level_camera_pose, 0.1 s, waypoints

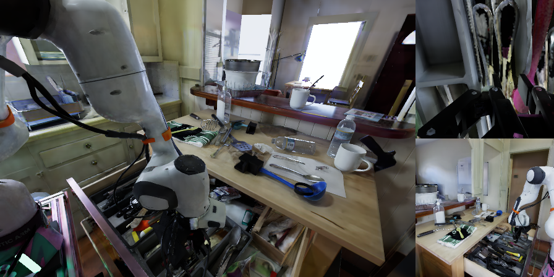R -23 562 321, 3 100 3, -62 0 79, 27. Camera 415, 1 45 89, 100 -3 0
R494641330503600503438500579027

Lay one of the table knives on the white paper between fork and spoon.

R495642330502600502438500578027
